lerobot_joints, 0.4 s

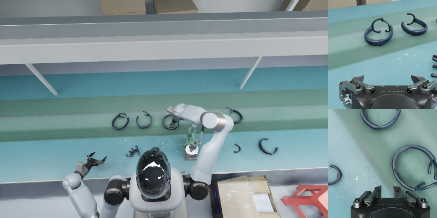R joints -106 -70 54 96 112 -33 -21, 501 -125 173, 10 17 -98, 82 -57 -2, 25. L joints 96 -69 -88 -113 -8 28 71, 302 461 111, 75 -29 -59, -37 -93 -2, 103. Camera -99 -34 1360, 55 -2 -84, -4 -100 0
{"right_j1.pos": -106.0, "right_j2.pos": -70.4, "right_j3.pos": 53.7, "right_j4.pos": 96.5, "right_j5.pos": 111.8, "right_j6.pos": -33.2, "right_j7.pos": -20.9, "right_grip.pos": 24, "left_j1.pos": 96.1, "left_j2.pos": -69.0, "left_j3.pos": -88.2, "left_j4.pos": -112.9, "left_j5.pos": -8.0, "left_j6.pos": 27.7, "left_j7.pos": 70.8, "left_grip.pos": 100}

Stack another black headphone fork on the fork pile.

{"right_j1.pos": -102.8, "right_j2.pos": -71.2, "right_j3.pos": 45.9, "right_j4.pos": 90.8, "right_j5.pos": 111.1, "right_j6.pos": -32.0, "right_j7.pos": -29.6, "right_grip.pos": 25, "left_j1.pos": 96.1, "left_j2.pos": -69.0, "left_j3.pos": -88.2, "left_j4.pos": -112.9, "left_j5.pos": -8.0, "left_j6.pos": 27.7, "left_j7.pos": 70.8, "left_grip.pos": 100}
